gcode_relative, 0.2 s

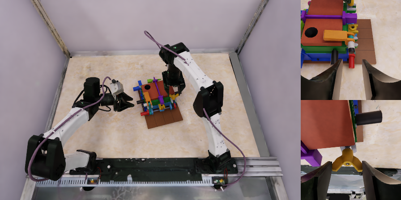R 334 -113 147, -6 -1 -100, 10 -100 0, 49. L 270 97 180, 22 -94 -25, -97 -24 6, 32. Camera -159 -17 945, 49 3 -87, 0 -100 -3

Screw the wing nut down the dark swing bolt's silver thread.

T1 G91 G1 X0.0 Y-0.8 Z0.3 A-0.7 B-0.2 C-7.8 S7.1
T2 G91 G1 X0.0 Y0.0 Z0.0 A0.0 B0.0 C0.0 S32.7
